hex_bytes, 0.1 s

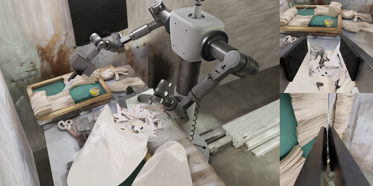R -468 958 1427, -69 67 -27, -59 -74 -32, 2. L -86 839 1090, -52 47 71, 81 0 59, 44. Camera 1126, 0 60 80, 100 0 0

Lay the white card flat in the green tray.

8126F07C582C836829FFF80080080080080080089D
